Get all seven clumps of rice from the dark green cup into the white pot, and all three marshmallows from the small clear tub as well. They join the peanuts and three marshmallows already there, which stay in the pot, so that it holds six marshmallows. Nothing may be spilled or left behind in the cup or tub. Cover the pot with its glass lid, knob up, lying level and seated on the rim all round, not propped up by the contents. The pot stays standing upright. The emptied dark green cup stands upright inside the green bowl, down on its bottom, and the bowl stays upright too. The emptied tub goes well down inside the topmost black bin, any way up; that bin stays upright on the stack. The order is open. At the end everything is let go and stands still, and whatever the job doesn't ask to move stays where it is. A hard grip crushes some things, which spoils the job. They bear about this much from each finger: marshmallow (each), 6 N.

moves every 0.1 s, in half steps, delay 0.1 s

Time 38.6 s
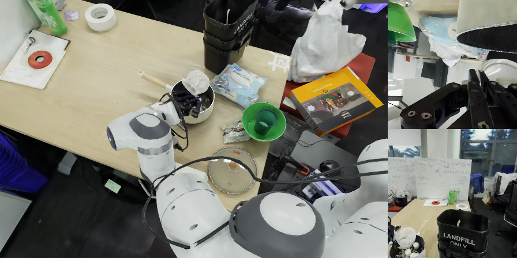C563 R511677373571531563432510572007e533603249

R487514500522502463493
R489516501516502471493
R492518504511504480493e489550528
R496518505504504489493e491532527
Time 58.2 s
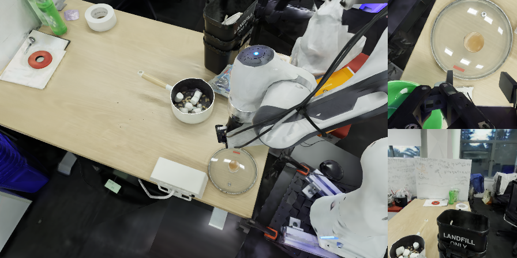C563 R537678326504599487401502488062e617538297

R495532456498478506500
R494528458498482506500
R494528458498482506500
R494526458498484506500
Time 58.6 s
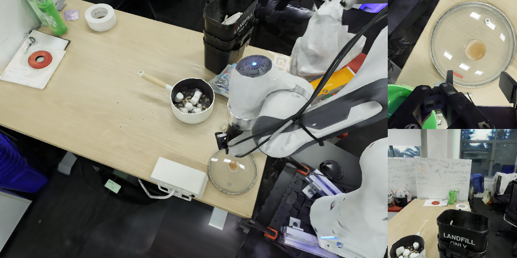C563 R537681323505599488402503482062e614537296

R494526458496484505500
R495522463496486505500
R495518469496486505500
R495514471498488506500
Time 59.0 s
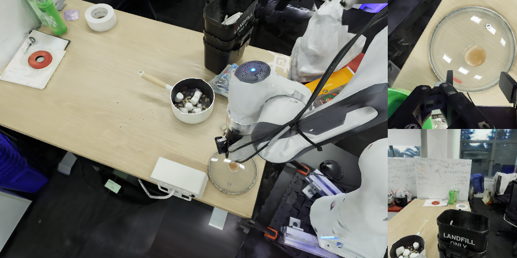C563 R537683321505599488402503479062e612537295

R494512473498490506500
R494512473498490506500
R495512471498490506500
R496510473496492505500
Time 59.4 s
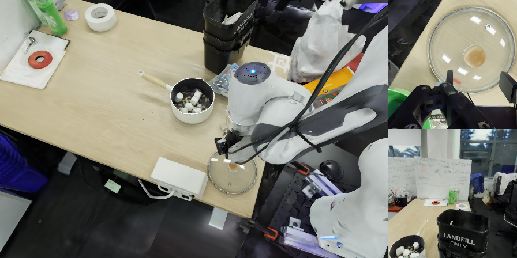C563 R537684320505599488403502477062e611537295

R497508482497494503500
R498504493
hold
hold
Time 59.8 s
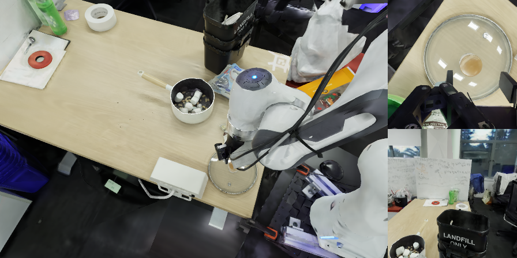C563 R536685317503599487404500474062e611537295

hold
hold
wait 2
R501528496
R504558495
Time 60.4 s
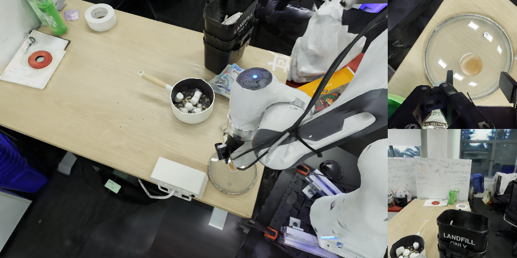C563 R536685318503599486404499474062e609537295

R508560496
R511560504508498494500e406504478
R509554511513498494500e442512517
R506544506510498495500e473516544
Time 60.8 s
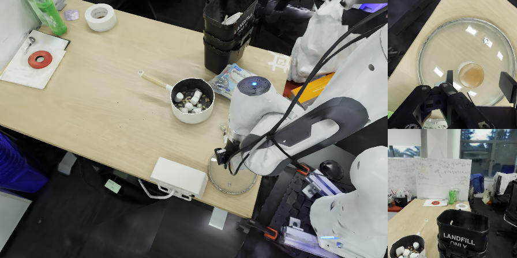C563 R536693316502599484403498474062e599537293

R506542496e492520565
R505536485
R500530479494506500500
R500520481494504500500
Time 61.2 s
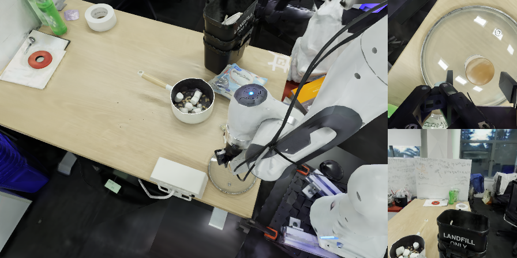C563 R537697318504599490404501472062e596539296

R499514483496504501500
R499510485
R499508485
R500508485496504499460
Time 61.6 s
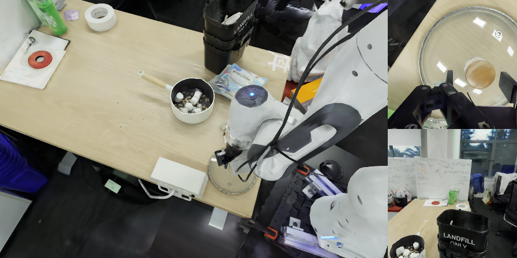C563 R537698318503599489404500472062e596540299

R500508485496504499460
R500508485496504499460
R501506490496502499460
R502504494498502499460
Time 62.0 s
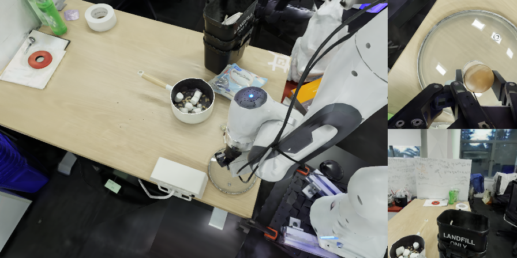C563 R537699317503599488404500473039e596540300

R501502496498502499464
R501502496498502499464
R501502496498500499464
R501502496
R501502496
R501502496
R501502496
R501458496
R501412498
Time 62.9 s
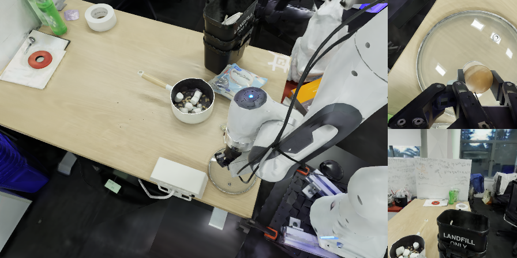C563 R537699316503599488403500474037e596540300

R497378516499492497490e631478460
R496352539501486496490e656484472
R497364543503486497490e643488479
R482358576503476497490e618492485
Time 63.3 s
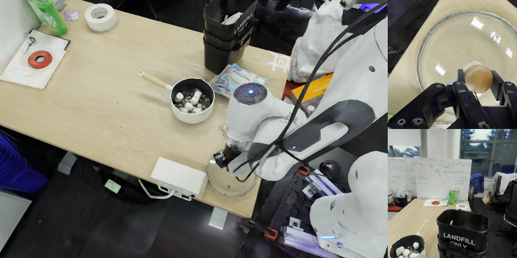C563 R535693314503599485404499473037e602538298

R483378579504480499490e598496489
R471384596503474499490
R471418591499468497490
R469448584496460494490
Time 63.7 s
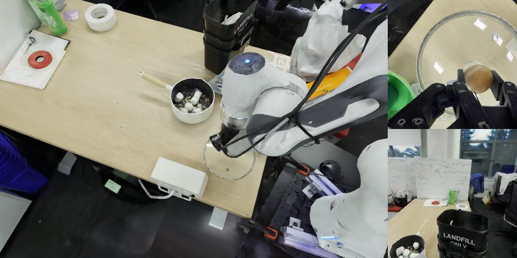C563 R531677325503599488407499464037e613538298

R468468574496460492490
R472488567495462488490
R474490555502468488490
R467488569506464487490e276512321
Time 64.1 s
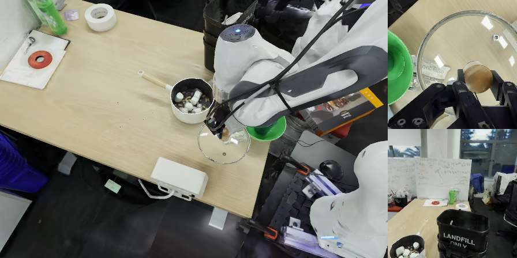C563 R527674335504598483413495451037e608538298

R462478574509464490490e285524326
R454476584504458493490e279540337
R447474600500452494490e272554347
R442472608497448495490e269562354
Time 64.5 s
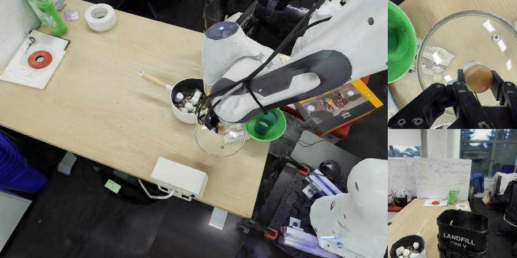C563 R524675341509599487419500442037e596538295

R434472620497442495490e256576363
R425476627496438494490e246588370
R422480626496438494490e244594374
R421486628496442494490e241604379
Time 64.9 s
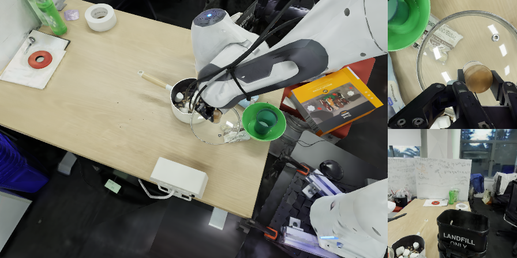C563 R519673352512599489430501429037e590541299

R424490618494448494490e246610376
R435490603493458496490e257606367
R455482576494470498490e279590345
R462478566496478501490e284584334
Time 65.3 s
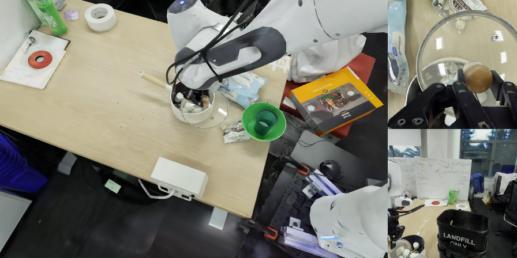C563 R511676367517598492448502414037e580548308

R467472557496480501490e290578323
R468468553498482499490e291576319
R470466549498484499490e294574316
R473468544497486501490e296572312
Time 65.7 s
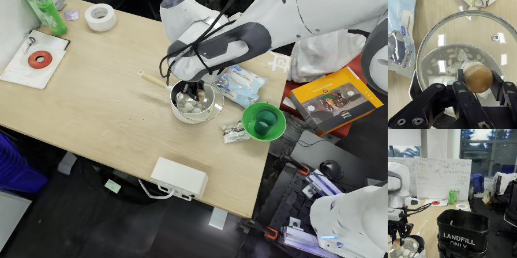C563 R507678373519598492455501411037e577553314

R475468538497486501490e299568309
R478466535497488501490e299566307
R481466534497488501490e300564305
R481464532497490501490e302564306
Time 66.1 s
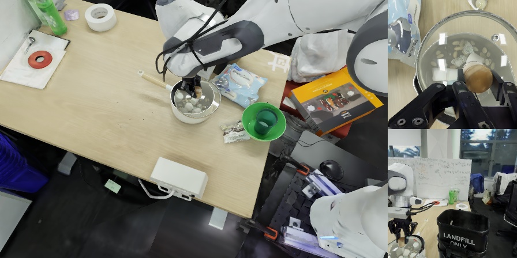C563 R505678377519598492459501409037e575556317

R482464530497490501490e302562304
R486464525497490501490e304558300
R487462521499492502490e307554297
R490462518499494502490e307552295
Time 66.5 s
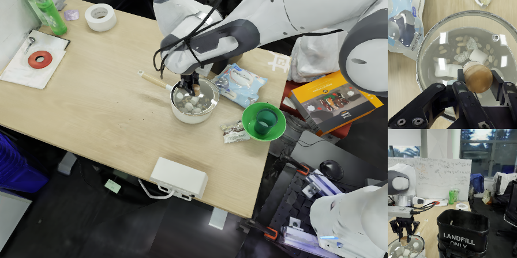C563 R504679379519598492461500408037e574558318

R491462514499494502490e310550294
R491462514e310550294
R491462514e310550294
R494464513e310550294
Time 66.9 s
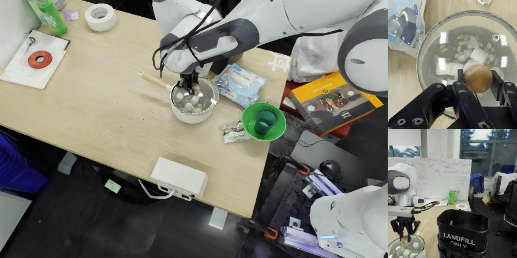C563 R503678380519598493462501407037e574558318

R498472508e310550294
R501484503e310550294
R505492497e310550294
R506498496e312550295
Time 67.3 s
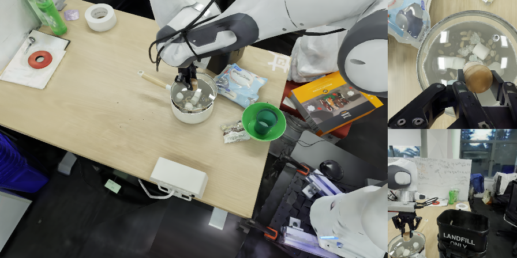C563 R501674382519598493464501407037e574558318

R508498496e312550295
R507500498e312550295
R509500499e311550296
R508500501e311550296
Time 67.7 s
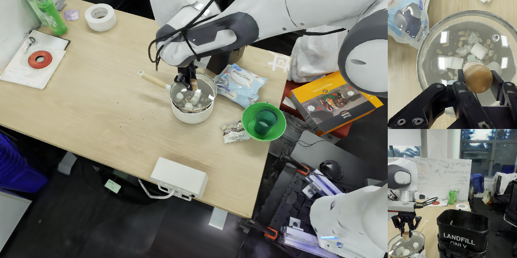C563 R501674381519598493464500407037e574558318

R510502501e311550296
R510502501e309552296
R508502501e309552296
R507502504e309552298
R504500506e309554298
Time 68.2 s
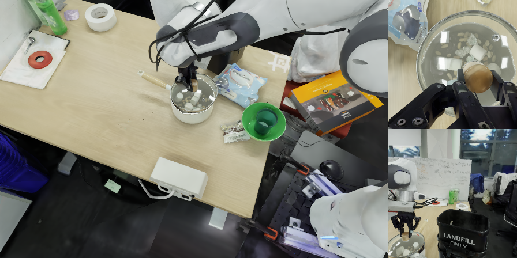C563 R502674381519598492464500407037e574557318

R504500508e308554300
R504502508e308556300
R504502508e308556300
R503502505e308556300
R503502505e308556300
R503502505e308556300
R501502504e308556300
R496504507
R489508507
R487510508
R487512508e507520532
R487516506e511522537
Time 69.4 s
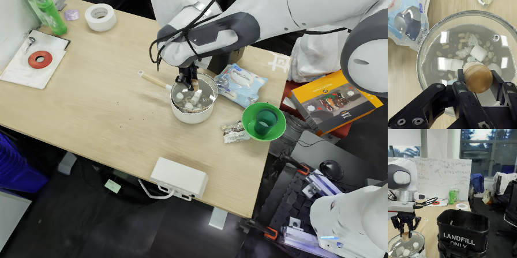C563 R503674381519598492463500407037e574557318

R479518500
R460518481
R443518467
R434518462e504530535
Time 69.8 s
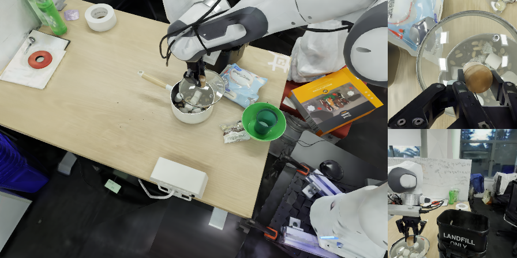C563 R509676386520598492461500408037e577558321

R434516462501494503490e508530540
R437514467501496504490
R444512471499496508490
R445512470501496511490
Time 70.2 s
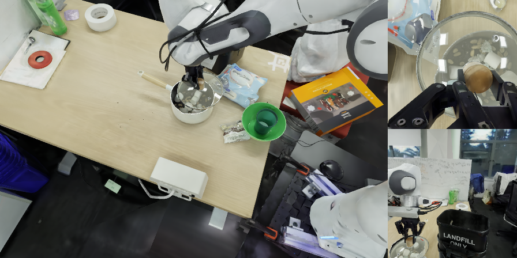C563 R507678386520598493461501408037e579560324

R445514470503494511490e517516526
R443516467504494514490e519514525
R441516466504494514490
R441518466502496513490
